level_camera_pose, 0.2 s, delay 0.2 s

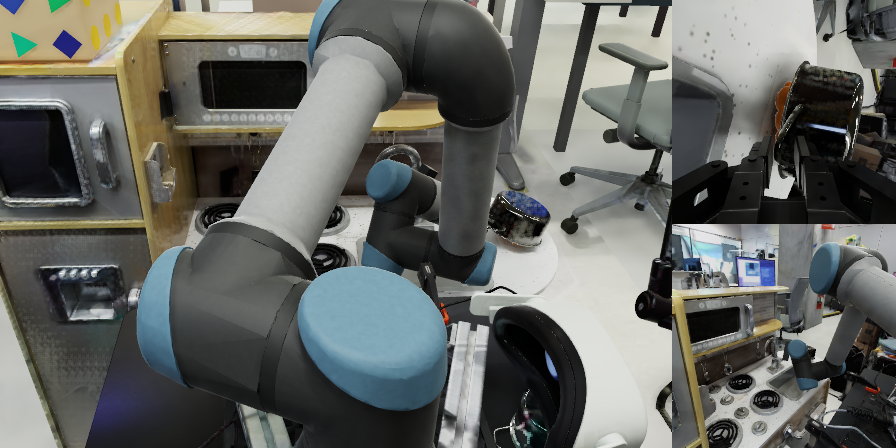R 303 664 1028, 74 55 39, 48 -84 26, 17. Camera 726, 1 55 84, 100 -1 0
R576666507574555539548416526017

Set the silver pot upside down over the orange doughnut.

R572674505574555539548416525022
